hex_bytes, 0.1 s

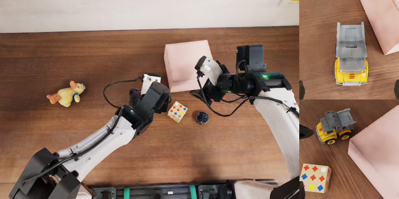R 167 597 295, -56 73 38, 51 -6 86, 88. L 4 670 285, 11 72 69, 99 0 -16, 87. Camera 788, 0 93 37, 100 0 0

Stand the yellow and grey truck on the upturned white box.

7B978382A82077283B0C88008008008008008000DC
